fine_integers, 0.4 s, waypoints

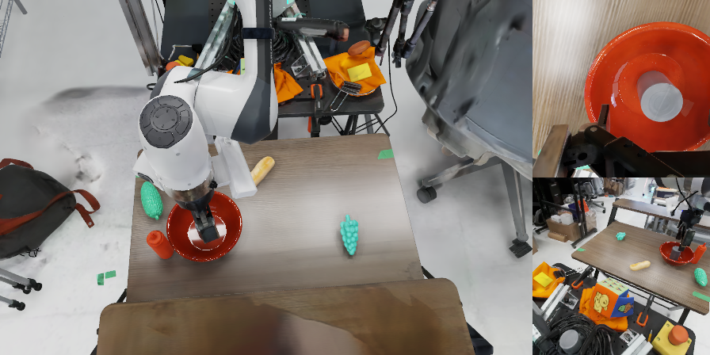R 644 -117 92, -1 0 -100, 93 36 -1, 88. Camera 949 9 862, -45 0 -89, 1 100 0
64387,-11655,9151,-17754,-25782,155,8813

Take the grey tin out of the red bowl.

65030,-11645,6627,-18052,-25617,53,8813
